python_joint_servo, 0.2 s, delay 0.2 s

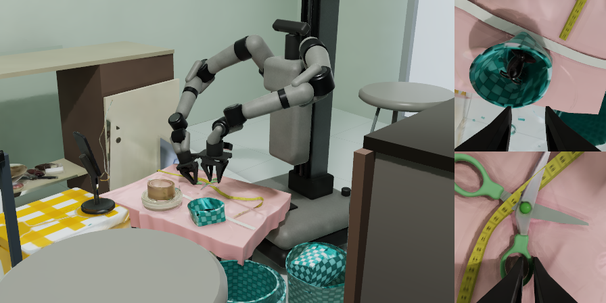R joints -48 49 -73 -91 -16 -16 -61, 354 -136 13, -24 23 -94, 69 72 0, 9. L joints -68 49 -73 -93 -20 -20 -68, 443 163 152, 1 0 -100, -55 84 -1, 29. Camera 1285 1516 832, -52 -78 -34, -83 55 0
right.servo_j([-0.839, 0.861, -1.273, -1.583, -0.287, -0.285, -1.056])
right.gripper.move(0.009)
left.servo_j([-1.195, 0.856, -1.283, -1.628, -0.356, -0.342, -1.192])
left.gripper.move(0.029)

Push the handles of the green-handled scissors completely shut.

right.servo_j([-0.861, 0.881, -1.277, -1.610, -0.267, -0.279, -1.068])
right.gripper.move(0.000)
left.gripper.move(0.030)
